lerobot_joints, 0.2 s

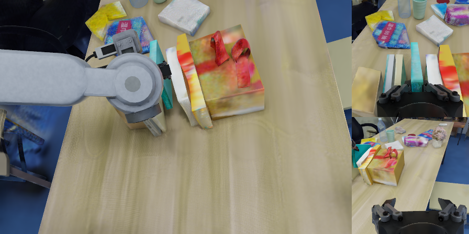R joints -131 50 110 122 52 -36 -55, 298 -451 260, 75 30 -58, 37 -93 -1, 90. L joints 138 76 -93 -100 -151 -21 -77, 563 13 162, 65 17 -74, 25 -97 0, 18. Camera 133 -212 710, 46 26 -85, 6 -96 -26
{"right_j1.pos": -131.5, "right_j2.pos": 49.7, "right_j3.pos": 109.8, "right_j4.pos": 121.5, "right_j5.pos": 51.8, "right_j6.pos": -35.9, "right_j7.pos": -54.5, "right_grip.pos": 100, "left_j1.pos": 138.3, "left_j2.pos": 76.2, "left_j3.pos": -93.5, "left_j4.pos": -99.9, "left_j5.pos": -151.0, "left_j6.pos": -20.8, "left_j7.pos": -76.8, "left_grip.pos": 20}

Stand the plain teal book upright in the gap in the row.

{"right_j1.pos": -131.5, "right_j2.pos": 49.7, "right_j3.pos": 109.8, "right_j4.pos": 121.5, "right_j5.pos": 51.8, "right_j6.pos": -35.9, "right_j7.pos": -54.5, "right_grip.pos": 100, "left_j1.pos": 138.7, "left_j2.pos": 76.5, "left_j3.pos": -93.2, "left_j4.pos": -100.0, "left_j5.pos": -150.7, "left_j6.pos": -21.3, "left_j7.pos": -76.7, "left_grip.pos": 0}
